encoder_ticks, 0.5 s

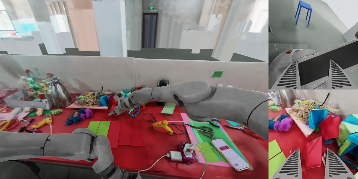R joints 31 3 -120 -42 104 -19 3, 708 192 31, 48 52 -71, 73 -68 0, 83. L joints -6 63 97 -136 -39 38 -45, 110 -6 2, -51 -51 -69, -86 32 39, 100. Base. Camera 42 26 612, 87 0 -49, 0 -100 -1
2401,2087,688,1566,3231,1834,2079,83,1981,2767,3150,496,1610,2484,1533,100,0,0,2048

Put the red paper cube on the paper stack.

2401,2088,687,1568,3230,1833,2079,53,1981,2767,3150,496,1610,2484,1533,100,0,0,2048
